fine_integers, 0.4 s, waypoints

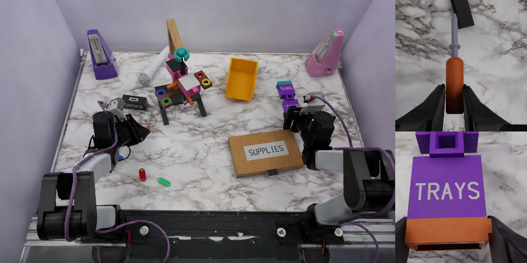R 393 -296 88, 96 7 -25, 7 -100 1, 55. L 324 233 72, 78 -40 -48, -6 -82 58, 13. Camera -175 60 936, 50 -1 -87, 0 -100 1
39349,-29608,8800,-24595,-969,-18962,5501,32373,23321,7217,22873,2869,11261,1251

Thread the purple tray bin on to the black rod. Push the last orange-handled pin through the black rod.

34745,-25498,10031,-24587,-924,-18739,4263,34067,22412,9614,20718,3341,10393,0
